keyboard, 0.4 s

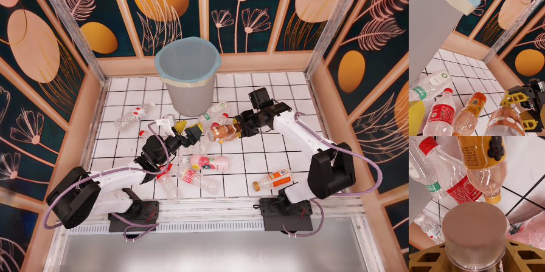R 114 798 486, -49 83 26, 28 43 -86, 34. L -69 726 462, 62 2 79, 63 -61 -49, 96. Camera 952, -2 87 49, 100 3 0

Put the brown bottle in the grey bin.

R> a8 r1 w25 i3 e3 j5 x34 L> d35 f16 w19 e1 l4
